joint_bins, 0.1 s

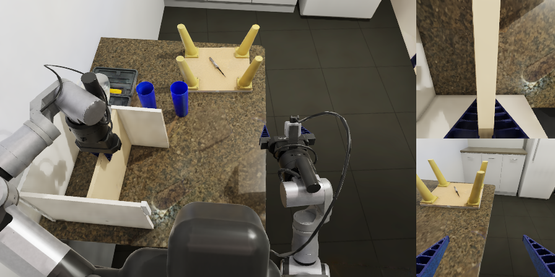R joints -23 -15 -8 -130 -16 72 -88, 534 -227 180, 95 13 -28, 14 -99 3, 103. L joints 65 135 85 -91 114 91 60, 379 314 187, 1 0 -100, -1 -100 0, 12. Camera -22 -12 1051, 49 2 -87, 6 -100 1

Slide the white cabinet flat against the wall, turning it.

128 128 128 128 128 128 128 255 129 125 127 131 127 129 133 16
